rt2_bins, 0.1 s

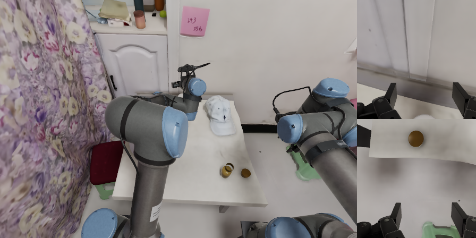R 332 -387 245, 1 0 -100, 98 20 1, 65. L 750 64 215, 79 25 -56, 30 -95 -1, 72. Camera -95 45 896, 64 3 -77, 5 -100 0

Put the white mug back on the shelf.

0 128 128 128 128 128 128 64 109 121 115 128 124 132 44
